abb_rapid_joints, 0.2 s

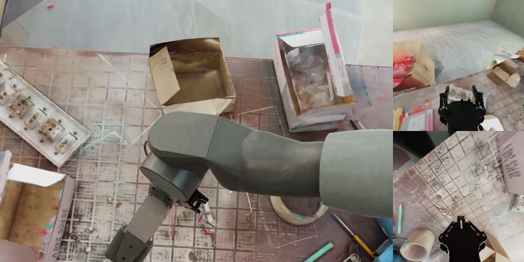R joints 101 11 -117 -98 19 19 61, 332 22 43, 1 3 -100, 51 86 3, 4. L joints 12 64 -22 -125 -81 54 13, 471 333 212, 80 -23 -56, -26 -96 2, 70. Camera 149 -22 949, 31 3 -95, 9 -100 0
T_ROB_R: MoveAbsJ [101.2,10.9,-117.0,-98.1,19.3,18.7,60.9], vmax, fine, tool0;
T_ROB_R: g_MoveTo 3.9;
T_ROB_L: MoveAbsJ [12.1,64.2,-21.9,-124.5,-80.8,54.4,13.0], vmax, fine, tool0;
T_ROB_L: g_MoveTo 70.2;

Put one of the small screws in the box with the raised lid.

T_ROB_R: MoveAbsJ [100.3,8.4,-114.5,-97.5,20.7,21.2,59.8], vmax, fine, tool0;
T_ROB_R: g_MoveTo 0.0;
